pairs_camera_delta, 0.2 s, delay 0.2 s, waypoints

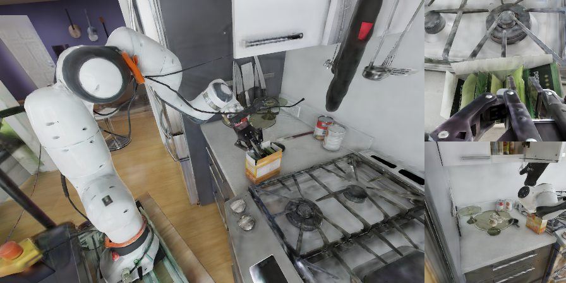R 191 46 708, 52 85 -10, -84 50 -20, 18. Camera 589, -10 -82 -56

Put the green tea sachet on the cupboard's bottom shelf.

position x=+0 y=+0 z=+0 rotation rx=-0.1 ry=-0.1 rz=+0.5 grip=-18
